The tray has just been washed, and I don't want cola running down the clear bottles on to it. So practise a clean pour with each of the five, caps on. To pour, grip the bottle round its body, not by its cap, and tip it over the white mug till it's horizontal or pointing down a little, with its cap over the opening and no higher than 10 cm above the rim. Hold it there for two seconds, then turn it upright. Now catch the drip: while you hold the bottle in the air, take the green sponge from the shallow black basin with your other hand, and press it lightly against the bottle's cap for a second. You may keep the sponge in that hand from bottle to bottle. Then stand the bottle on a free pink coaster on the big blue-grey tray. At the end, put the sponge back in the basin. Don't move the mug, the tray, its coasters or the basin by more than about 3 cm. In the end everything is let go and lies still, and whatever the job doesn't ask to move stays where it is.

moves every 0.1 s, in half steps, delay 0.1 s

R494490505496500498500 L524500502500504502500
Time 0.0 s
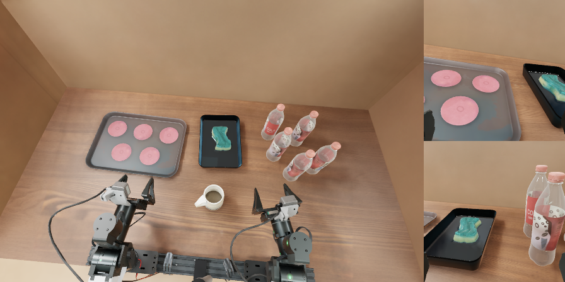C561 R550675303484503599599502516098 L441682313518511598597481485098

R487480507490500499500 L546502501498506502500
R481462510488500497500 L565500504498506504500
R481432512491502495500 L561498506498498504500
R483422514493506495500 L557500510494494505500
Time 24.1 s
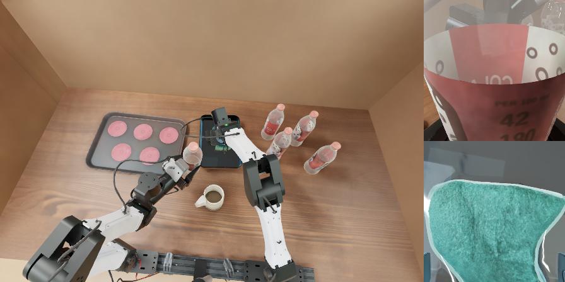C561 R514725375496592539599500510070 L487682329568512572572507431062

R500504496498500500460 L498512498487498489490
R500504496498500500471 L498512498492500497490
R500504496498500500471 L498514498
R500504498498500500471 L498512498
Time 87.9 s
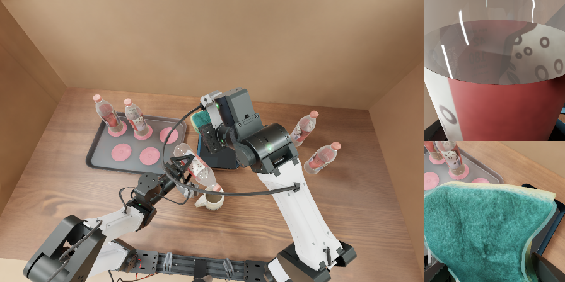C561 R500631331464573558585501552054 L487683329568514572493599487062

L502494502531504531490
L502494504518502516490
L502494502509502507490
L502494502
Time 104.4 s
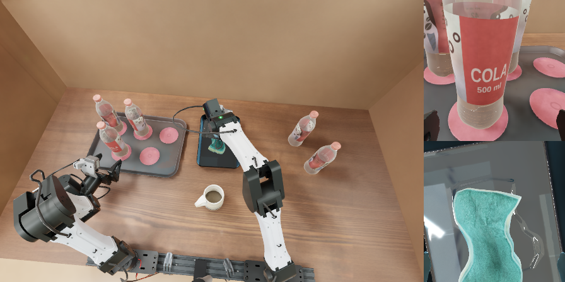C561 R514704370508591541597502477095 L404704339531520593595492470091

R570476473513506491500 L569482487490494519500
R581492466513506489500 L570488499486492518500
R591500467515508488500 L565492506483488516500
R597510462515508486500 L562494512484486518500
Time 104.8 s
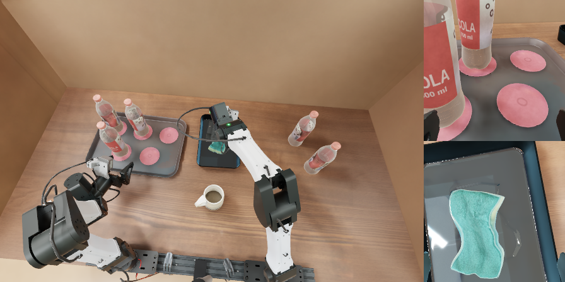C561 R521699365508586551597504477095 L419702338533530590594494467091

R598514460515508486500 L562496514482484516500
R598514458515508484500 L560498514479482514500
R598516456515508484500 L556494518481480512500
R579516466509506487500 L532486523489480511500
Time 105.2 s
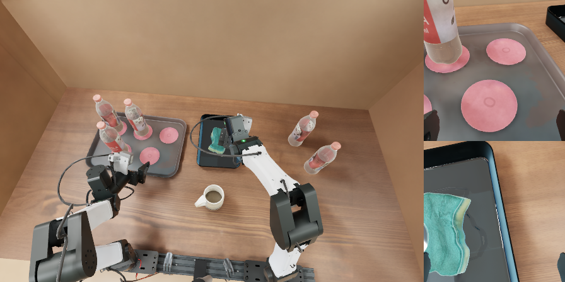C561 R533698359512578561597505476095 L435705337532545583594495467091

R579518464509506487500 L529476533493480511500
R581518464513506489500 L540472536491482511500
R579520462509508487500 L542470534493486509500
R580520460509508487500 L542466536495484509500
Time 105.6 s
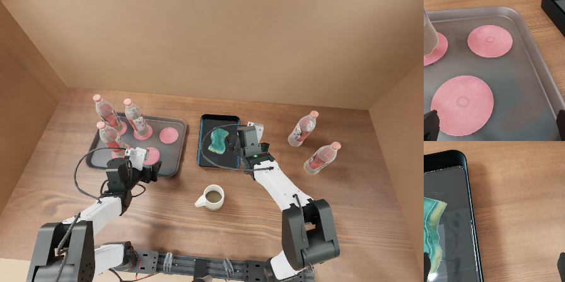C561 R543697353515572568597504475095 L445705340528556578595497468091

R580518460511506487500 L548468537493484509500
R584522455509506489500 L554472537491486509500
R584522455509506489500 L556478539489484507500
R582522456511504489500 L558484538487484507500
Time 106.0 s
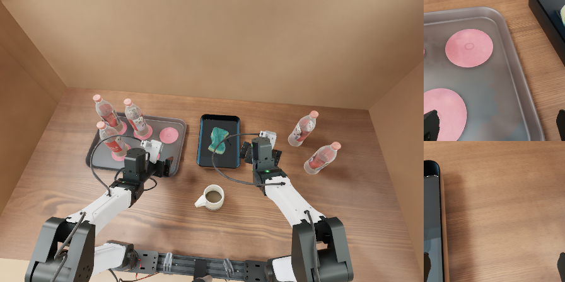C561 R554695348520563575596503472095 L456703343525564573595499469091

R580524452511504491500 L564482540487484507500
R560528460503502492500 L544480534492486505500
R556528460503500494500 L546480536492486505500
R560526460507500493500 L554484535489486507500
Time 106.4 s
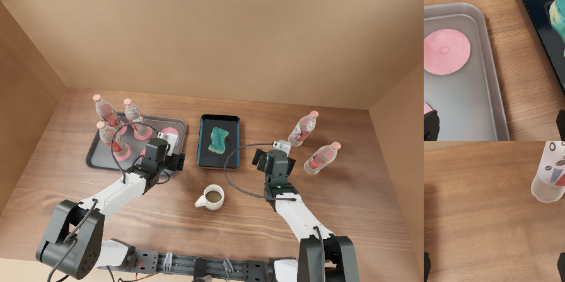C561 R565695342524554581595502470095 L466703347521572566596499471091

R574526452509502493500 L574484537486490505500
R555528462503500494500 L554482533494490505500
R550528461504498496500 L554482533494488503500
R556526460508498495500 L560484532488488505500
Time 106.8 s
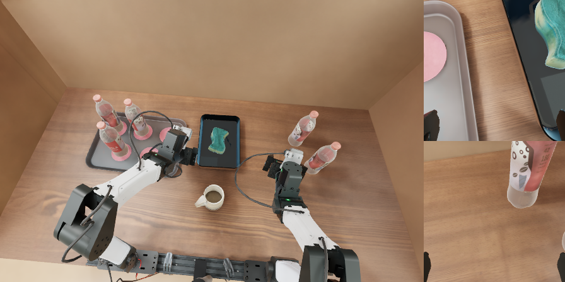C561 R575694337527545585595501469095 L477702350517579558596500472091

R567526451510500495500 L576484537486490505500
R546530461504498496500 L560484532494490503500
R542530462504496498500 L558486532494490503500
R550526461508496497500 L562490532488490505500
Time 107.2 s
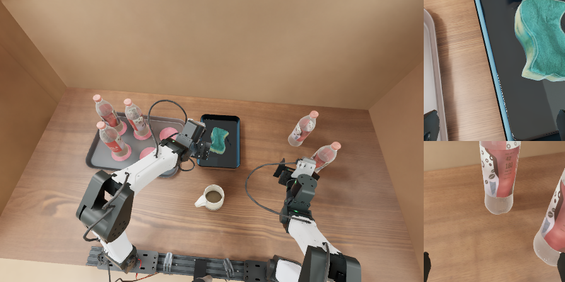C561 R585693331531536588594501467095 L488702353514585550596500473091

R564530453510498497500 L578492538486492505500
R541540464 L563492530494492503500
R537552466498492502500 L560500532494492503500
R539546468502494502500 L555506531492492505500
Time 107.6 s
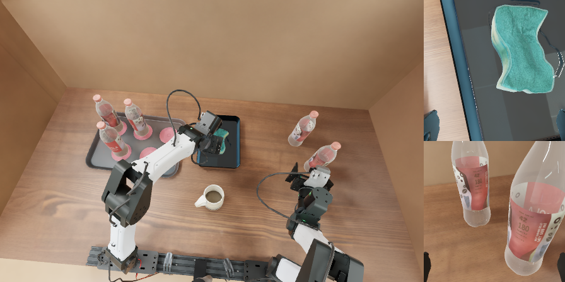C561 R596690326534524591594500465095 L499702357511590541596500474091

R537550470500496502500 L552510533494494503500
R528556477496494504500 L541520528496494502500
R524552483497494506500 L531522525
R525550485497496506500 L526522523500496502500
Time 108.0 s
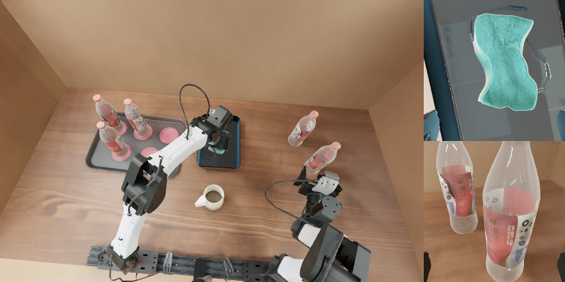C561 R604692323534517592594499465095 L507705361510592538597500475091

R513542491495496507500 L518516514
R508540499495496507500 L513514511
R509534505495498507500 L509514511
R513536509495500507500 L507514511
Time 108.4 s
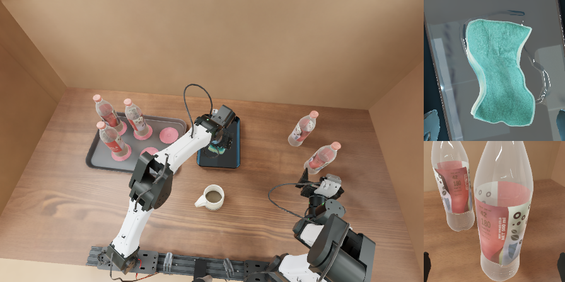C561 R604695323532517593594500467095 L508708363509593536597500476091

R517528512496502504500 L507518513
R519526512 L510518517
R519524512 L510516517
R519524510 L508514517
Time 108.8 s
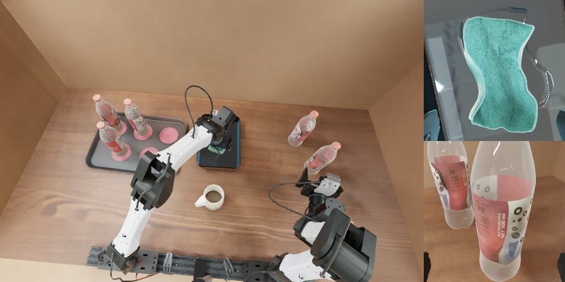C561 R606696324532518593594500467095 L508711363508593535597501476091

R517522506 L506506516
R514522503 L505500514
R512522501 L505498514
R512522501 L505498514
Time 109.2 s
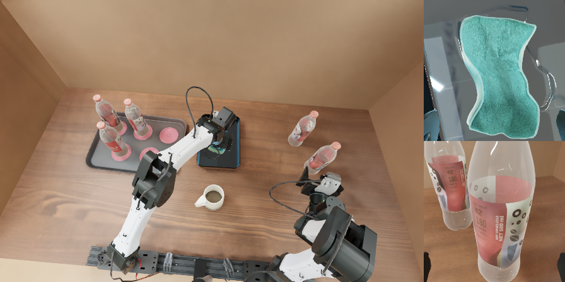C561 R606696325532518593594500467095 L508712363508593535597501476091

R512522501 L505498514
R512522501 L503500510
R510516499 L501502506
R508508499 L498502504
